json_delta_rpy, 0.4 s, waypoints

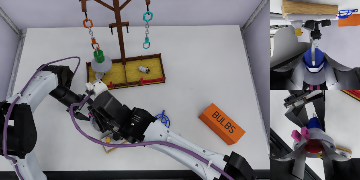R 251 96 173, 37 59 -71, 65 -72 -26, 32. L 271 128 118, -40 -69 -61, 84 -54 6, 36. Camera 68 -35 899, 37 2 -93, 0 -100 -2

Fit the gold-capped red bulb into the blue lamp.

{"right": {"position": {"x": 0.8, "y": -3.1, "z": 2.2}, "rotation": {"roll": 7.7, "pitch": 15.4, "yaw": -17.1}, "grip": 0.00}, "left": {"position": {"x": -3.1, "y": -3.6, "z": 7.4}, "rotation": {"roll": -1.5, "pitch": 1.7, "yaw": 0.6}, "grip": 0.00}}
